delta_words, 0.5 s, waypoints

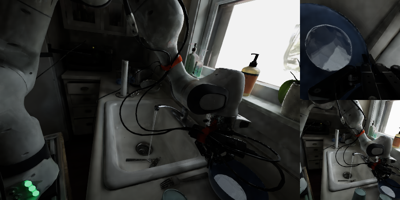R 268 388 319, 10 99 -12, -75 15 65, 5. Camera 441, 5 42 91, 99 -11 0

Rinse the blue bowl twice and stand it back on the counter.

R right 4 down 2 away 4 ccw 1 tipright 1 close 5
